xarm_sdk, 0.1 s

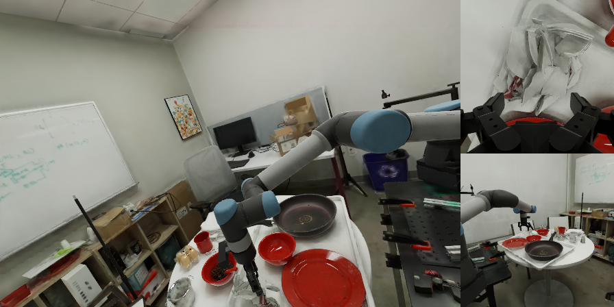R 874 144 95, -2 0 -100, -1 -100 0, 85. Camera 795 666 650, 2 -98 -21, -93 6 -35
arm.set_servo_cartesian([874.2, 143.8, 94.8, 179.9, 1.2, -0.3])
arm.set_gripper_position(848)

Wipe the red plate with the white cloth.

arm.set_servo_cartesian([876.8, 144.8, 160.7, 179.9, 0.4, -0.1])
arm.set_gripper_position(849)
